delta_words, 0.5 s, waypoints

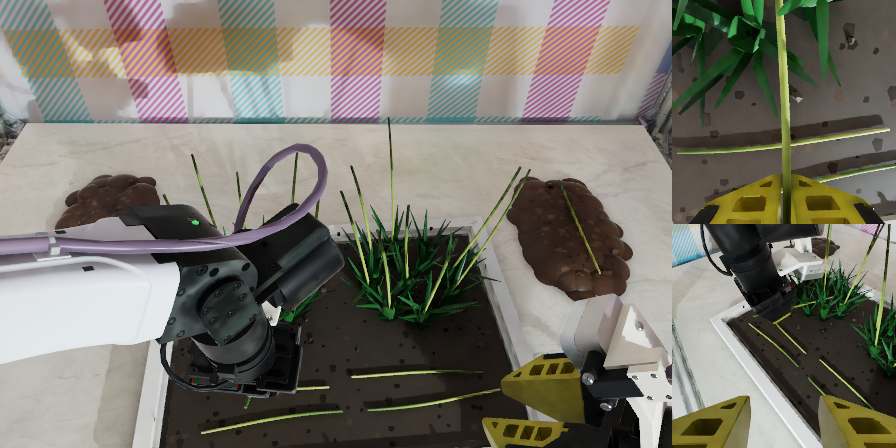R 121 365 162, -78 41 48, 55 8 83, 31. L -81 514 266, 1 97 23, 99 1 -10, 4. Camera 585, 0 73 68, 100 0 0

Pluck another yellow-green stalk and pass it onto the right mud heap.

R left 31 up 20 away 12 tipnear 3 cw 3 tipleft 10 open 1 L left 5 up 38 near 92 tipright 1 close 4
